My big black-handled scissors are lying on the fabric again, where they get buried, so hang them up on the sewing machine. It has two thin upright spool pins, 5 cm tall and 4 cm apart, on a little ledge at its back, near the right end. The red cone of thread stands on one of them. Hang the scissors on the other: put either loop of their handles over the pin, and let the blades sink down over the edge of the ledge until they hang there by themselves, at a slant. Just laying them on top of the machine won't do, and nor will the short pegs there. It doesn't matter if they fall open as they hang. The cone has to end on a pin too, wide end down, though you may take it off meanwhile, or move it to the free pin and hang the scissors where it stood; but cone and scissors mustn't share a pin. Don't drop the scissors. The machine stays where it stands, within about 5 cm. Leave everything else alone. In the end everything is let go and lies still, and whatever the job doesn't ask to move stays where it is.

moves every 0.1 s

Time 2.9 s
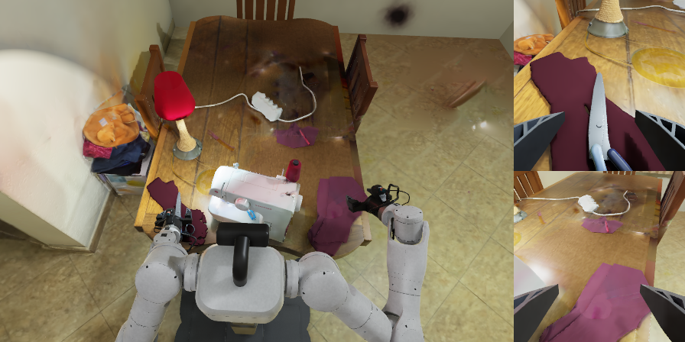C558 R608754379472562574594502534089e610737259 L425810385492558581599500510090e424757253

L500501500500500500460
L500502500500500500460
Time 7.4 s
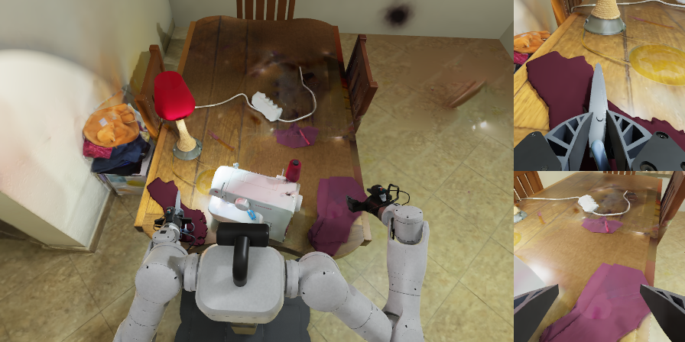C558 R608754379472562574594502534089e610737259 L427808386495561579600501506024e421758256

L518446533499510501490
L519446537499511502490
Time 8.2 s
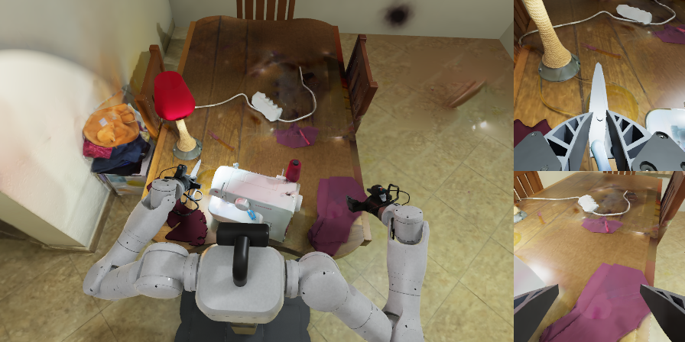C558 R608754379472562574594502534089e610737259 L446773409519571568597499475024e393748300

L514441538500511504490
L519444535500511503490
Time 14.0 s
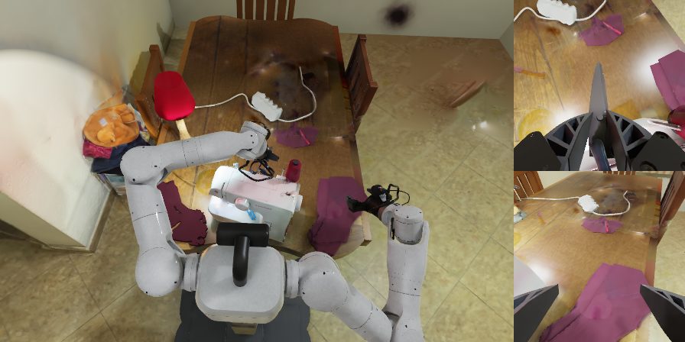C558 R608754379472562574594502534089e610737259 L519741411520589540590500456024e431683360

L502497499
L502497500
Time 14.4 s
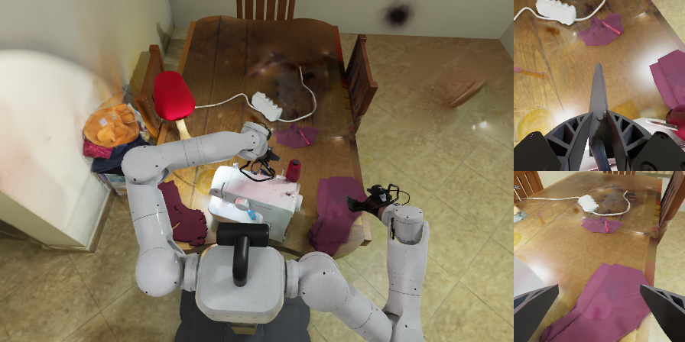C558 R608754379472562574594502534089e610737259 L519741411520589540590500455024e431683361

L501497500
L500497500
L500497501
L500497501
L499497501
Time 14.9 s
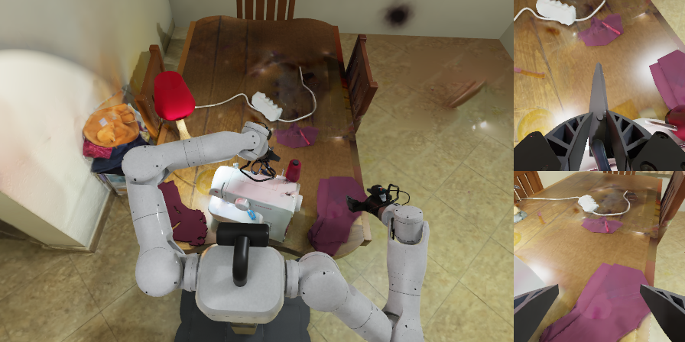C558 R608754379472562574594502534089e610737259 L520741411520589540590500455024e431683361

L500497500
hold
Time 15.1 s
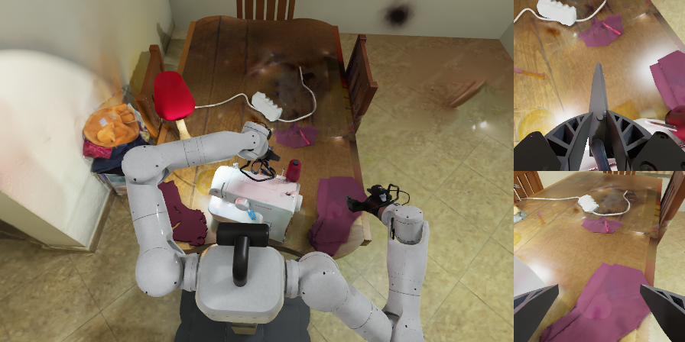C558 R608754379472562574594502534089e610737259 L520741411520589541590500456024e431683360

hold
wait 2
L503503503498500501490
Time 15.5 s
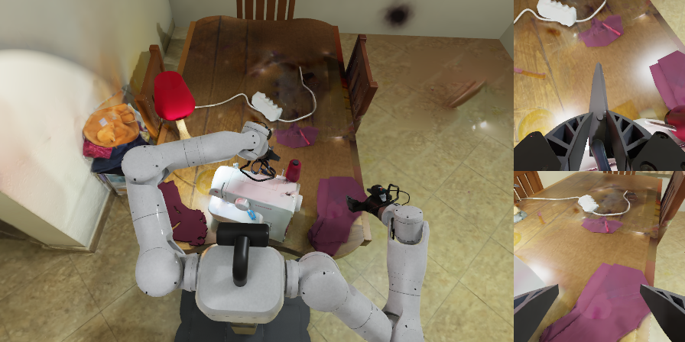C558 R608754379472562574594502534089e610737259 L520741411520589540590500456024e432683361

L506507507496500501490
L507510509496499501490
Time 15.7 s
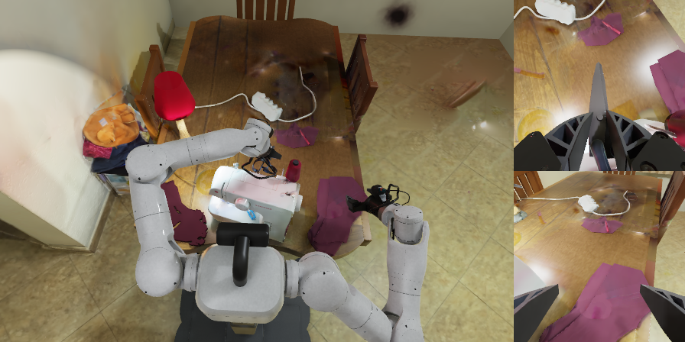C558 R608754379472562574594502534089e610737259 L521741413519590539590500456024e435683361

L508512508496500502490
L508512506496500502490
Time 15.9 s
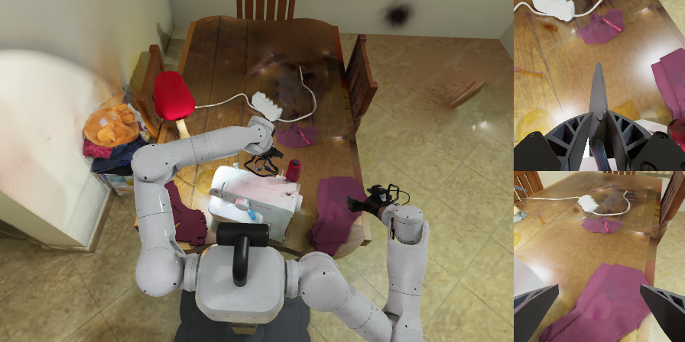C558 R608754379472562574594502534089e610737259 L523743415517592536590500456024e438684362

L506509504497500501490
L505508504
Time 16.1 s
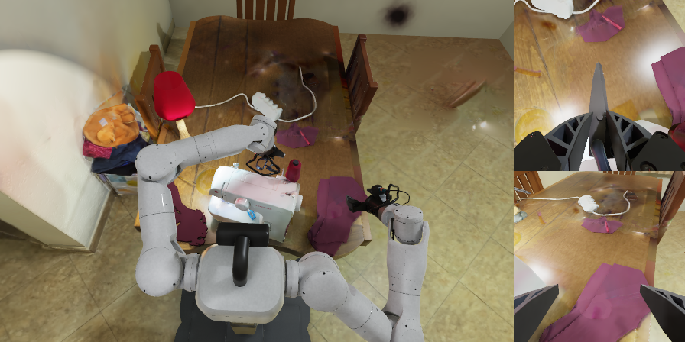C558 R608754379472562574594502534089e610737259 L524745416517592535590500456024e440684363

L506508505497500500490
L506509504497500501490
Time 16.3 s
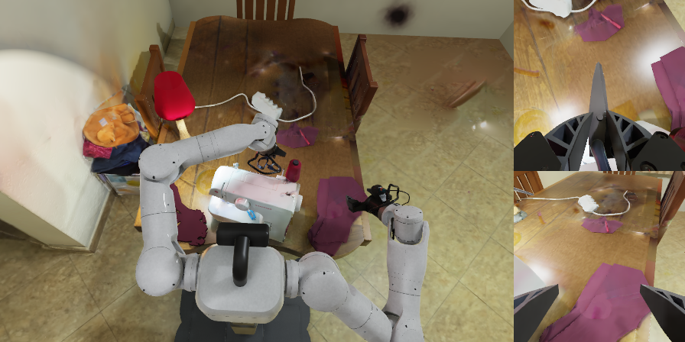C558 R608754379472562574594502534089e610737259 L525746417516593534590500456024e442685363

L506508504
L505508503498500501490
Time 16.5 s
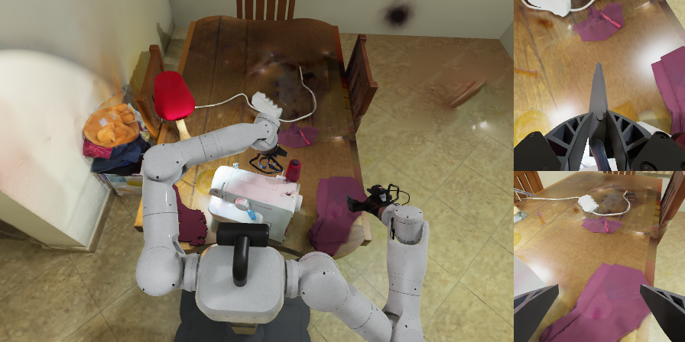C558 R608754379472562574594502534089e610737259 L526747418516593533590500456024e444686364

L504507503
L504506503498500500490
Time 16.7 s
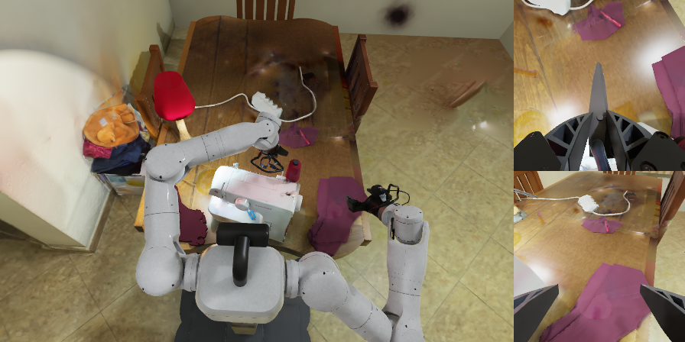C558 R608754379472562574594502534089e610737259 L527748418515593532590500456024e445686364

L504506502
L502505502498500501490
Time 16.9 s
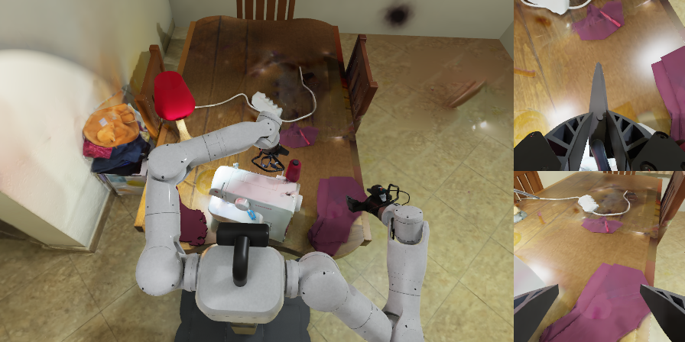C558 R608754379472562574594502534089e610737259 L528748419515594531590500456024e447686364

L502505501
L503505502
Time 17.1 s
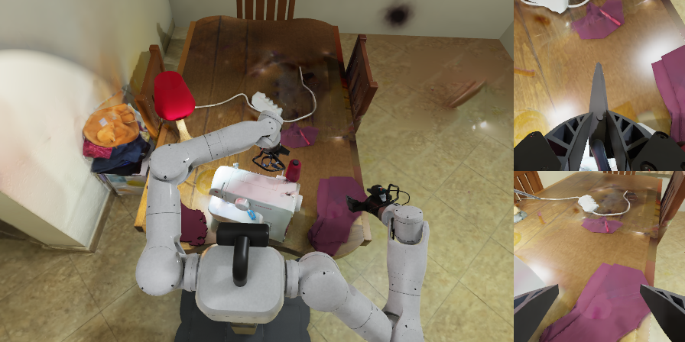C558 R608754379472562574594502534089e610737259 L528749419515594531590500457024e448687364

L503505501
L502505501
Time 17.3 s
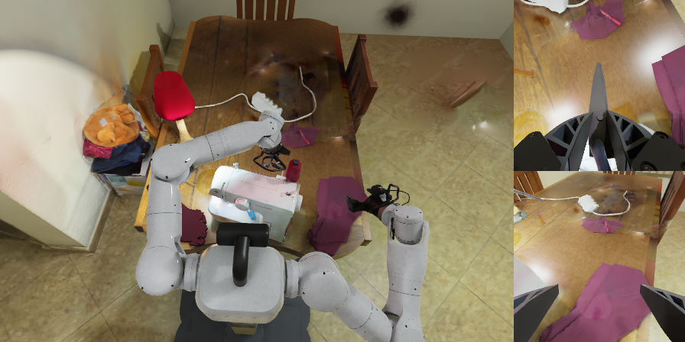C558 R608754379472562574594502534089e610737259 L529749420515594531590500457024e449687364

L502504501
L502504501
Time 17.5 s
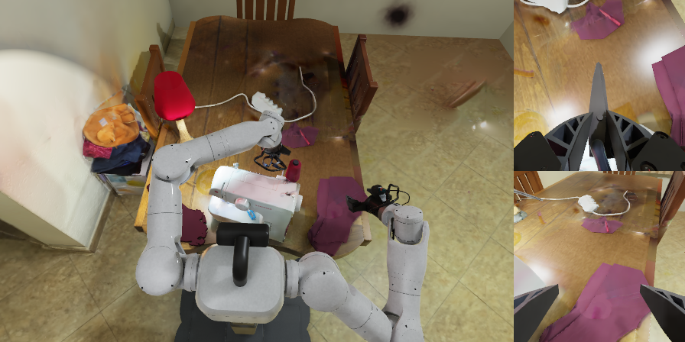C558 R608754379472562574594502534089e610737259 L529749420515594531590500457024e449687364

L502504501
L502504501
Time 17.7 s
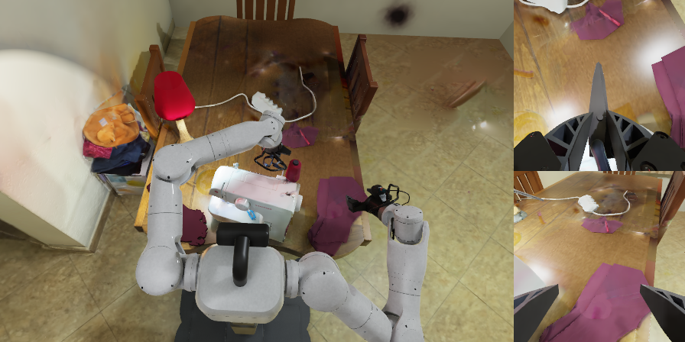C558 R608754379472562574594502534089e610737259 L530750420515594531590500457024e450687364

L502504500
L502505500
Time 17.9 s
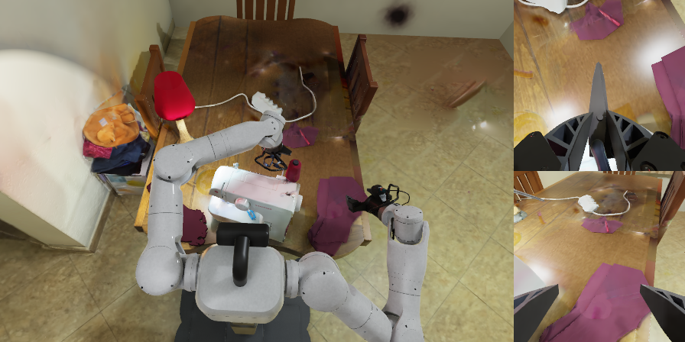C558 R608754379472562574594502534089e610737259 L530750420515594531590500457024e450688364

L502505501
L502504501
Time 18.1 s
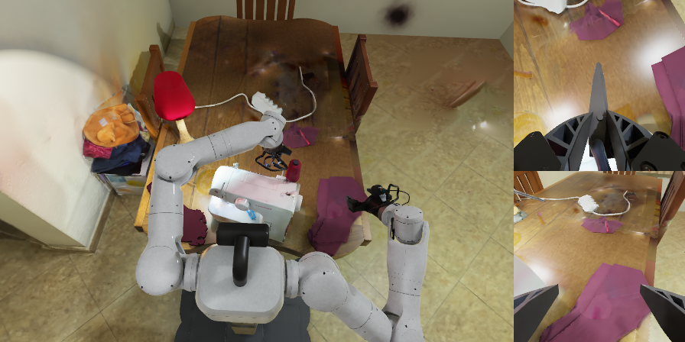C558 R608754379472562574594502534089e610737259 L530750421515594531590500457024e451688365

L502504501
L502504500
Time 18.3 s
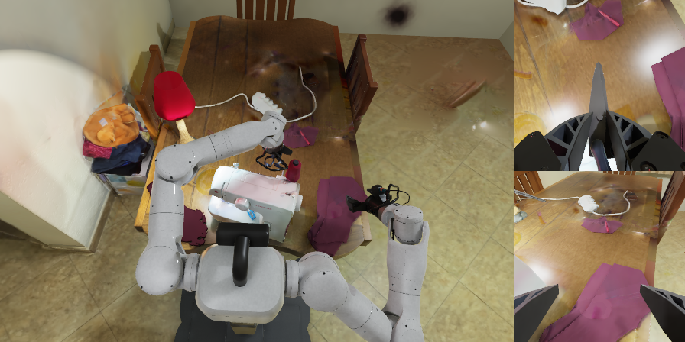C558 R608754379472562574594502534089e610737259 L531751421515594531590500457024e451688365

L502504500
L501504501
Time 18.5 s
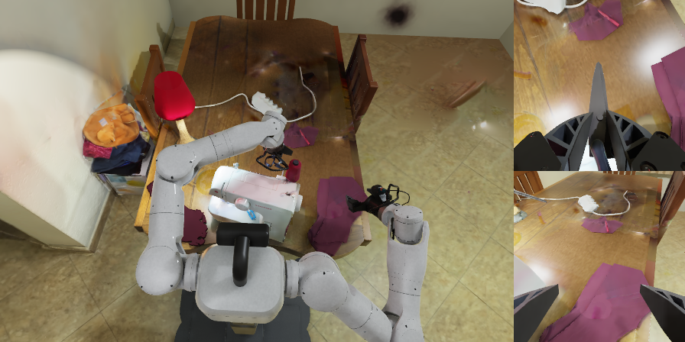C558 R608754379472562574594502534089e610737259 L531751421515594531590500457024e452688365

L500503500
L500503499
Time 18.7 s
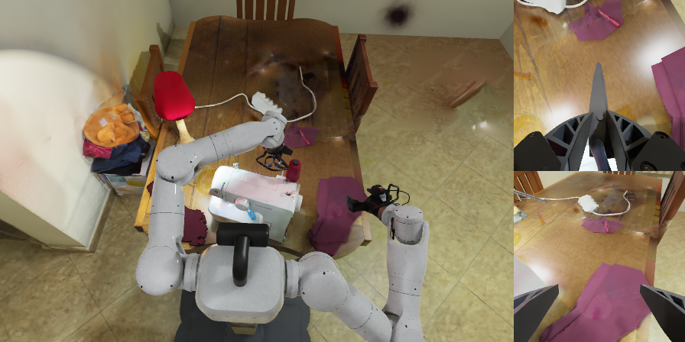C558 R608754379472562574594502534089e610737259 L531751421515594530590500457024e452688365

L500502499
L500502499
L500502500
hold
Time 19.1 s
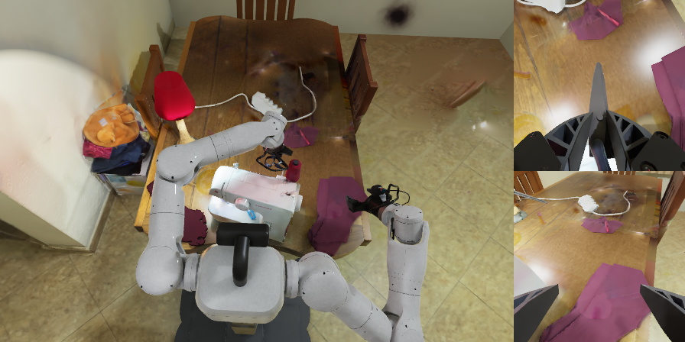C558 R608754379472562574594502534089e610737259 L531752421515594530590500456024e452689365

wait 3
L500501500
L500502500
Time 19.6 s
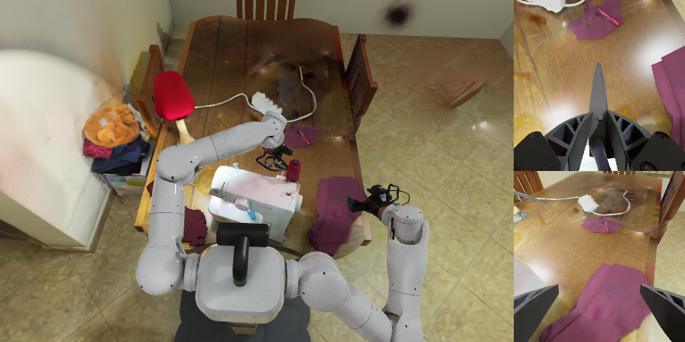C558 R608754379472562574594502534089e610737259 L531752421515594530590500456024e452689365

L500503500
L500503500
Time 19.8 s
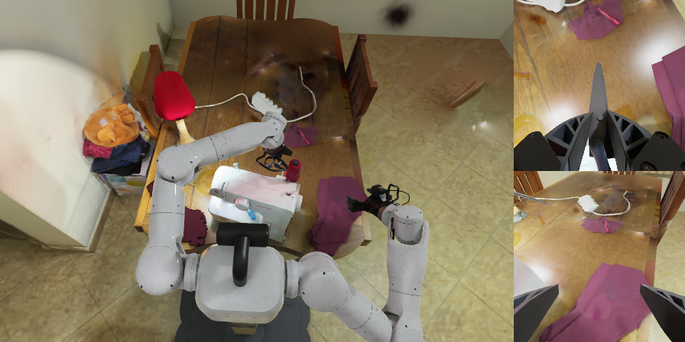C558 R608754379472562574594502534089e610737259 L531752421515594530590500456024e452689365

L500503500
L500503500
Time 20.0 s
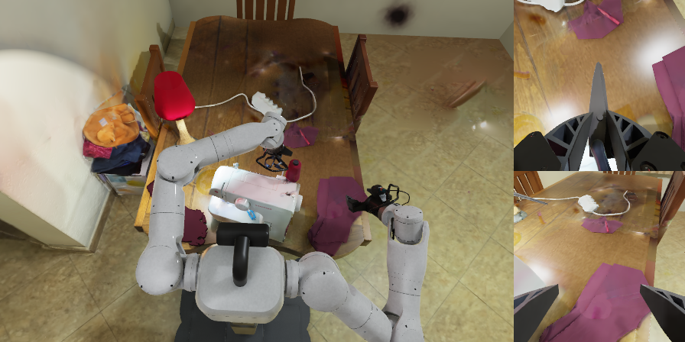C558 R608754379472562574594502534089e610737259 L531753421515594530590500456024e452689365

L500503500
L500502500
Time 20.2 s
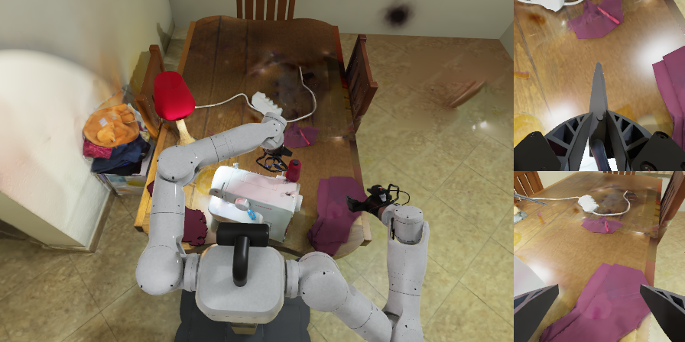C558 R608754379472562574594502534089e610737259 L531753421515594530590500456024e452690365

L499502500501500499490e496506501
L499502500e496506501
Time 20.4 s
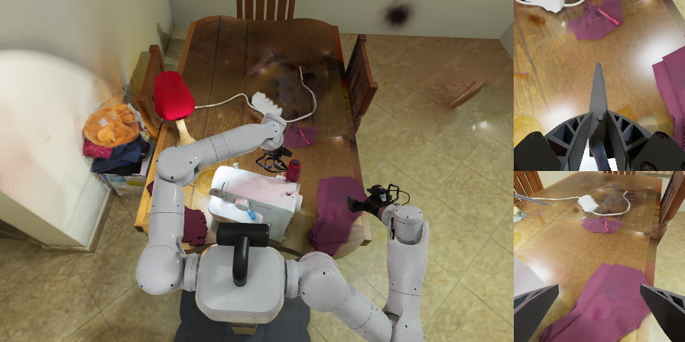C558 R608754379472562574594502534089e610737259 L531754421515594531590500456024e451690365

L499503499
L500502500
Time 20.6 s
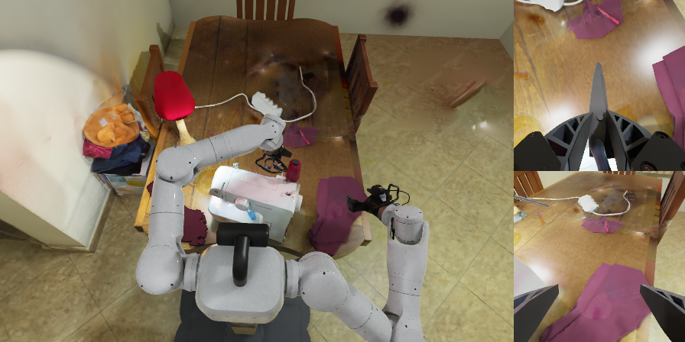C558 R608754379472562574594502534089e610737259 L531755421515594531590500456024e451691365

L500502500
L500502500
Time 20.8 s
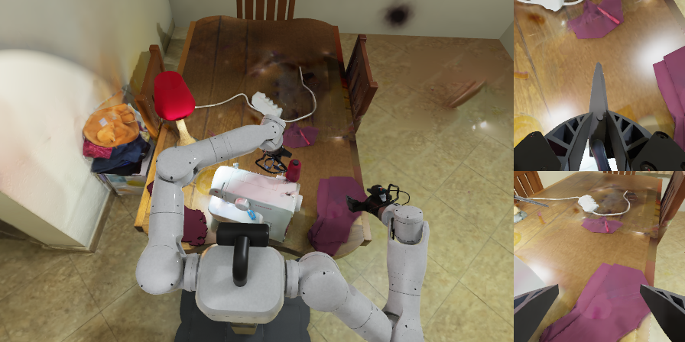C558 R608754379472562574594502534089e610737259 L531755421515594531590500456024e451691365

L500503500
L500502500
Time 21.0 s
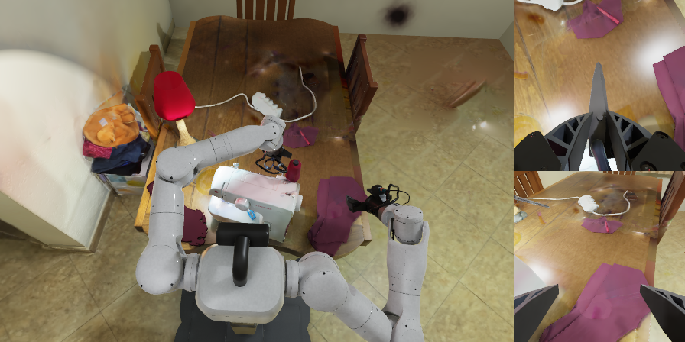C558 R608754379472562574594502534089e610737259 L531755421515594531590500456024e451692365

L499502500
L499502501
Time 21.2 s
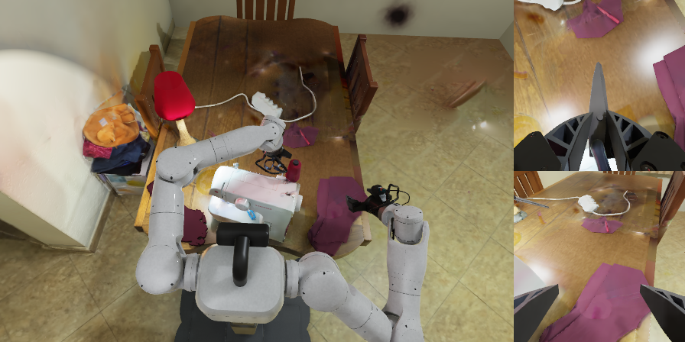C558 R608754379472562574594502534089e610737259 L531756421515594531590500456024e450692365

L499503501
L500503500
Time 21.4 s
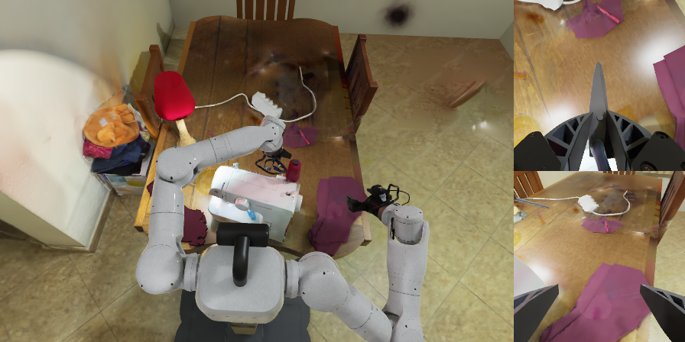C558 R608754379472562574594502534089e610737259 L531756421515594531590500456024e450692365

L500503500
L500502500
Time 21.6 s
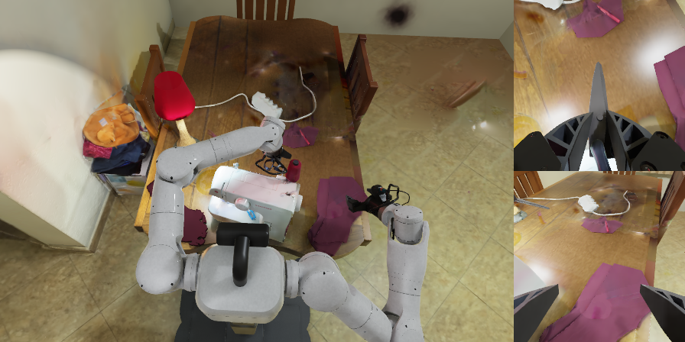C558 R608754379472562574594502534089e610737259 L531757421515594531590500456024e450692365

L500503500
L500502500
